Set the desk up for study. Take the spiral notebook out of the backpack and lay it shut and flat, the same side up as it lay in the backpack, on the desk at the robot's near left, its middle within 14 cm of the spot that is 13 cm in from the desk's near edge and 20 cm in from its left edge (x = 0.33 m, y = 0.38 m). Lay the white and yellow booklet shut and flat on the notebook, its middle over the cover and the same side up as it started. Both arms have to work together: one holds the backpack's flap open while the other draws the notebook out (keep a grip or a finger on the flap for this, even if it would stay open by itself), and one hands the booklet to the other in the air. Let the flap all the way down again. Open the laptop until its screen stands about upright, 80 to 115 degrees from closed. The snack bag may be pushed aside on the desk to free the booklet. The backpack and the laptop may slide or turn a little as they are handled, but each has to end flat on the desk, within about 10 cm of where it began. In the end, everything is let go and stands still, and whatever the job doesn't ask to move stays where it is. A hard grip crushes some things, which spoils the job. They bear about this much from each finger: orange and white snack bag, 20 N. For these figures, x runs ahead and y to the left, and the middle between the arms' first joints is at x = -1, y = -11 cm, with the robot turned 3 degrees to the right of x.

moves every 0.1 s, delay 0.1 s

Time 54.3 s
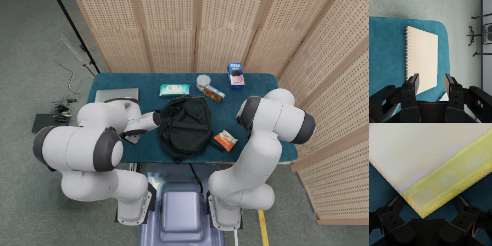C562 R613785378501600500432501426085e573632322 L400752363420561503441421515042e433618292

R508503482
R508504482
R507503483
R507504483
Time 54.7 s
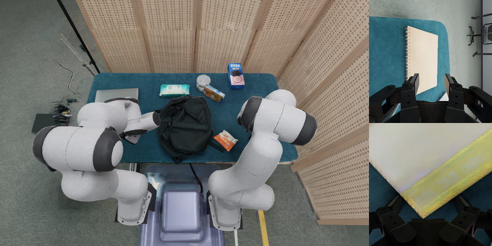C562 R614785376501600500433501426085e574631321 L400752363420561503441421515042e433618292

R507504482
R508503482
R508504482
R508504482
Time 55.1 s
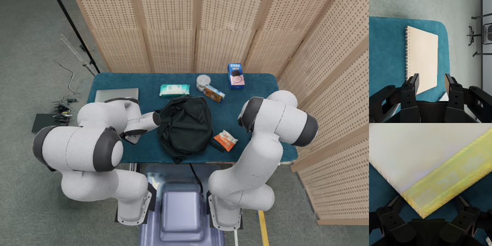C562 R615785374501600500433501426085e574631320 L400752363420561503441421515042e433618292

R508504482
R507503482
R507503482
R507503482
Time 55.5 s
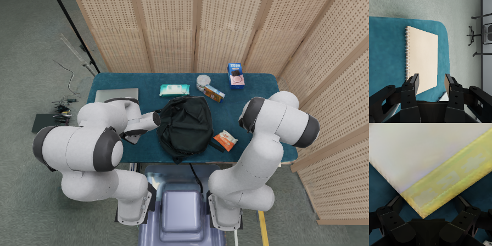C562 R616785371501600500433501426085e575630319 L400752363420561503441421515042e433618292

R508503482
R508504482
R507504484
R506504487
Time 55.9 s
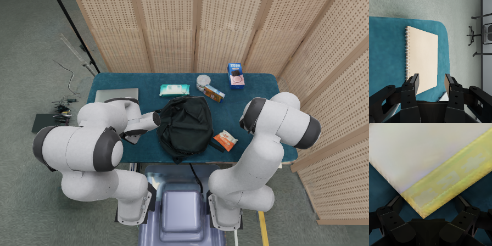C562 R617785369501600500433501426085e575630318 L400752363420561503441421515042e433618292

R505503489
R504503490
R503496491
R503489493
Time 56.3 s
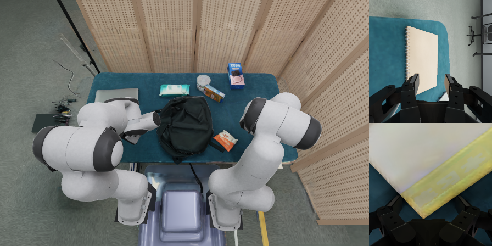C562 R617785369501600500433501426085e575630318 L400752363420561503441421515042e433618292

R503490494
R501491496
R499493498
R498495499
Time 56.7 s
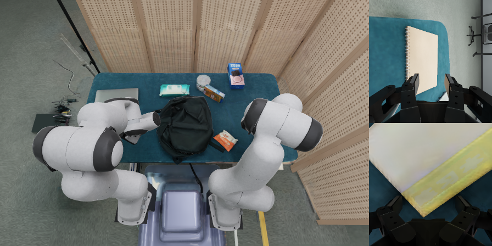C562 R618783367502600500432501426085e575629317 L400752363420561503441421515042e433618292

R498496500
R498496500
R498496500
R499497500
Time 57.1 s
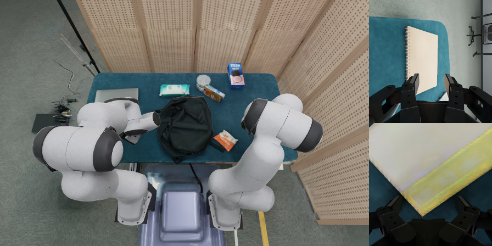C562 R618783367501600500434500425085e575629316 L400752363420561503441421515042e433618292

R499498500
hold
hold
hold
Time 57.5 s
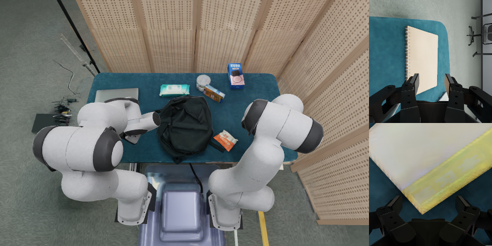C562 R617782367501600499434500425085e574628314 L400752363420561503441421515042e433618292

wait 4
R500489501500502501500
R500478501500503502500
R499470497503508508495
R499466495505514512495
R499466491508519516490
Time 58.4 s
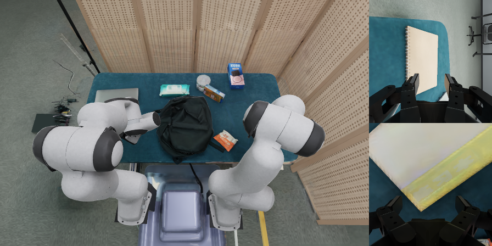C562 R617776366496600500431497428080e573626310 L400752363420561503441421515042e433618292

R500469488509520518494
R501475486509520519491
R500480485509520519495
R501486484509520519492
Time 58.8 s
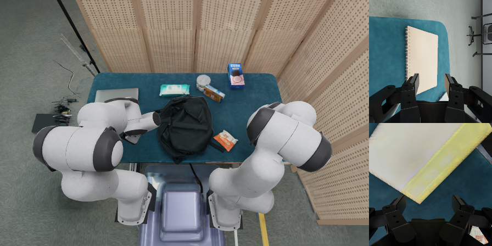C562 R617768361479597510419488442071e573622301 L400752363420561503441421515042e433618292

R502490484509520518500
R504494482509520518493
R505497482509520518500
R506499481509520518494
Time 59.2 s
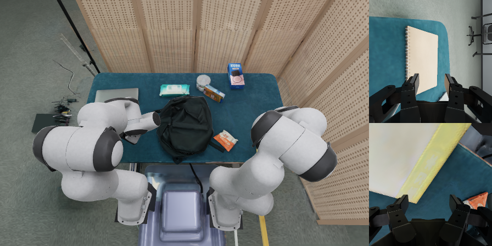C562 R618766355464591522413476457063e575622297 L400752363420561503441421515042e433618292

R507500481509521518500
R509503481509521518494
R510505481509521518500
R511508481509521518493
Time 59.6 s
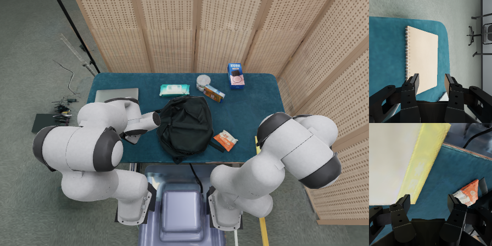C562 R618764348454580537412462471057e578622294 L400752363420561503441421515042e433618292

R512510481508521518500
R513511481508521518493
R515511482508521518500
R517511483508521518494
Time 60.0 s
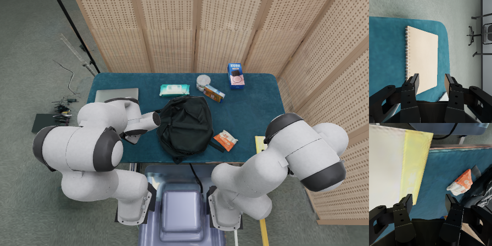C562 R618764340449568553416448485050e584624294 L400752363420561503441421515042e433618292

R519511483508521518500
R520512482508521518494
R520512482508521518500
R520513481508521518494
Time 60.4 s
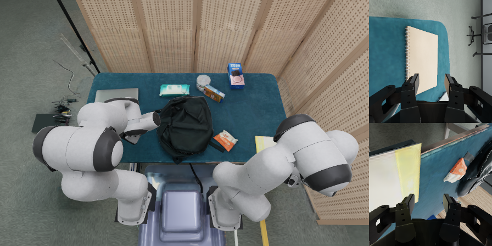C562 R620764334449553567426433496044e592627294 L400752363420561503441421515042e433618292

R520514481508521518500
R520515481507521518494
R520516481507521518500
R520517482507522518495
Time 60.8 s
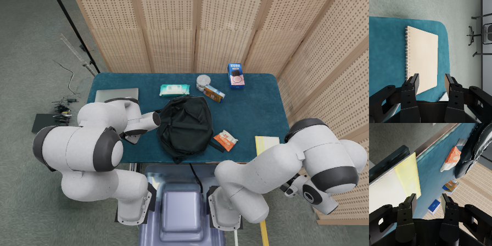C562 R622765327454539580439421503038e601633294 L400752363420561503441421515042e433618292

R520518482507522519500
R519520483507522520500
R519522484507522520500
R518525485507522520500
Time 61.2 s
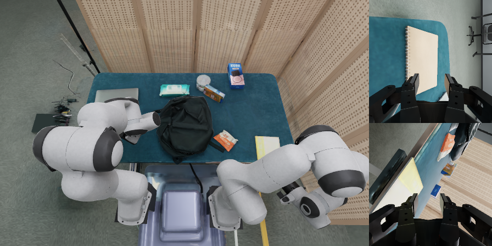C562 R624766321465525590454411507036e611640292 L400752363420561503441421515042e433618292

R517527486507522521500
R516529487507521521500
R515531489507521521500
R514532491507520520500
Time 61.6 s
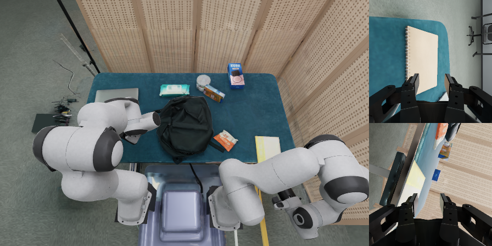C562 R625771316480514597473404508036e621649288 L400752363420561503441421515042e433618292

R513531493507519518500
R513529495506516515500
R512524498504512511500
R513521499504510509500
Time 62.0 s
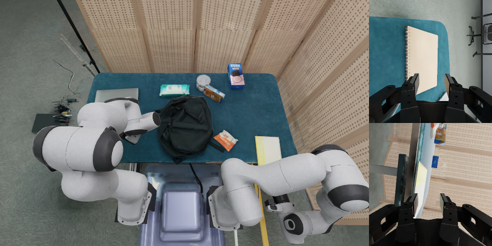C562 R626776314493506600488401505036e627658284 L400752363420561503441421515042e433618292

R513519500504509509500
R513519500504510509500
R512521499504511509500
R511522498504511509500
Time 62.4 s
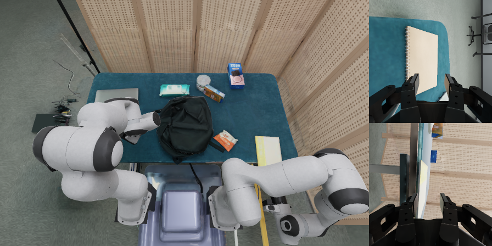C562 R626778313498504600495400503036e630662282 L400752363420561503441421515042e433618292

R511520498503510508500
R511518499503507506500
R511515500502506504500
R511513501502505503500
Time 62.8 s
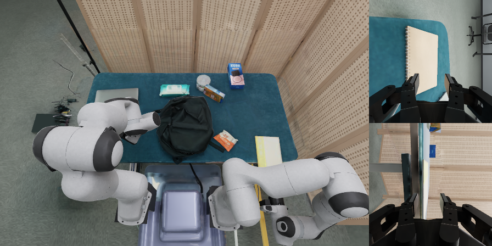C562 R626780312503502600499400502036e631665280 L400752363420561503441421515042e433618292

R511512502501504503500
R511512502501504502500
R509511501501503502500
R505509500
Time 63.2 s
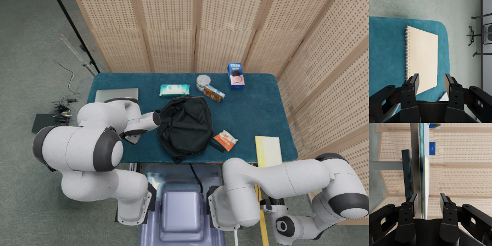C562 R629781313505501600501400501036e632667280 L400752363420561503441421516042e433618292

R502506499
R500502499
hold
R500497500
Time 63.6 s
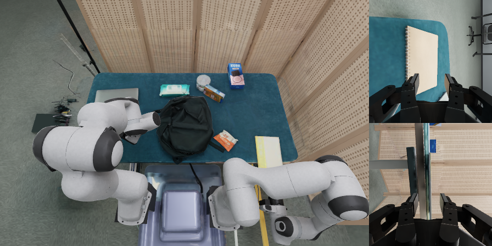C562 R629784313507501600502400500036e633669279 L400752363420561503441421516042e433618292

R501497501
R501497501
R500497500
R500497500
R500497500
R500497501
R500498501
R499498500
hold
R498499500
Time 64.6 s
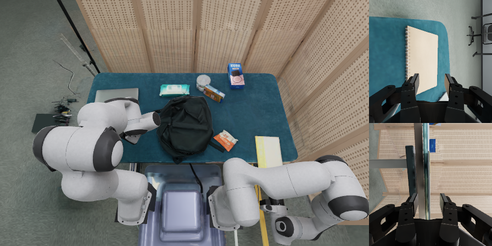C562 R630783313507500600501400500036e633669279 L400752363420561503441421516042e433618292

R497500500
R497500500
R498500500
hold
hold
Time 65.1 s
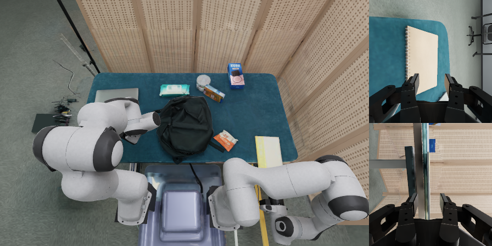C562 R629783313507500600502400500036e633668279 L400752363420561503441421516042e433618292

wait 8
R501501511
R501501523
R502501531
R503501536
